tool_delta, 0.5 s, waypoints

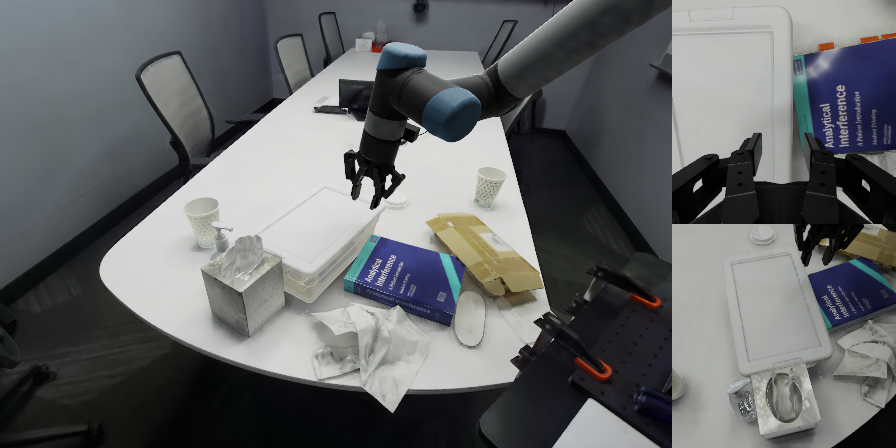R 72 397 670, -14 99 9, 82 17 -54, 38. Camera 602, 1 57 82, 100 -2 0

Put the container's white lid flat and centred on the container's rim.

R508498486501501500500
